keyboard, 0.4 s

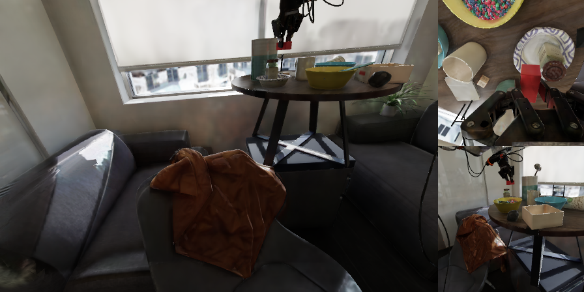R 268 -11 829, 5 95 31, -90 18 -40, 31. Camera 154, -3 47 88, 100 6 0

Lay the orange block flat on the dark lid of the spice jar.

> a23 f1 s9 k1 j1 x31
